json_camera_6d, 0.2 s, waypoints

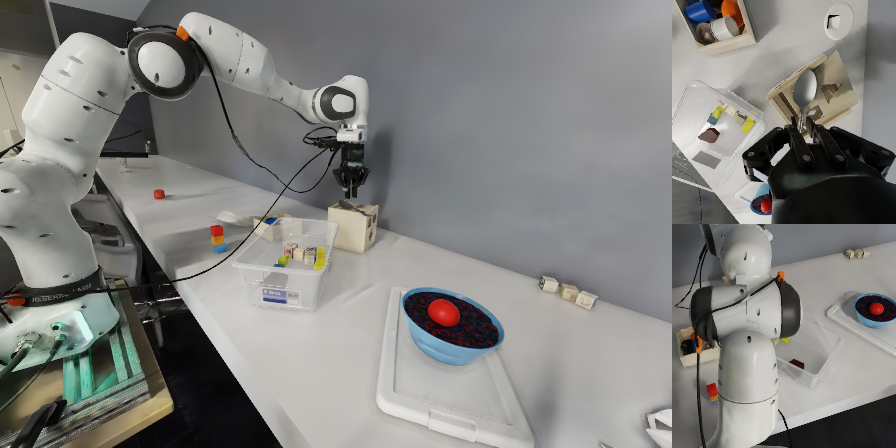R 50 -100 864, -2 94 33, 86 -15 49, 24. Camera 370, 5 -95 -32
{"arm": {"position": [0.050, -0.100, 0.864], "rotation": [-0.517, -0.291, 0.805, 0.856, -0.155, 0.493], "gripper": 0.024}}

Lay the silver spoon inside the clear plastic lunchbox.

{"arm": {"position": [0.055, -0.104, 0.863], "rotation": [-0.476, -0.295, 0.828, 0.878, -0.112, 0.465], "gripper": 0.024}}
